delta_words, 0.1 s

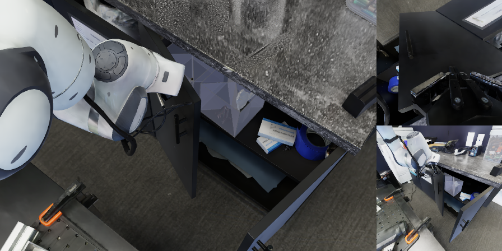R -55 801 561, 21 84 49, -47 -36 81, 0. Camera 733, 0 88 47, 100 0 0

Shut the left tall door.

R right 42 down 1 away 10 tipaway 3 ccw 5 tipright 7 close 1
